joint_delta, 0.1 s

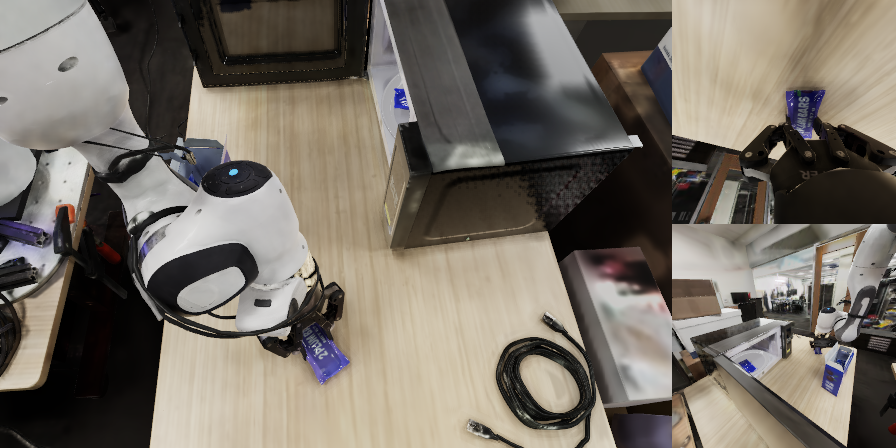R joints -22 42 -12 -118 -56 178 85, 529 -304 15, 18 -31 -93, 85 53 -1, 42. Camera 555 -446 705, 3 45 -89, 100 -6 0

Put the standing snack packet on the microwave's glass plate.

R497500503501500498498501
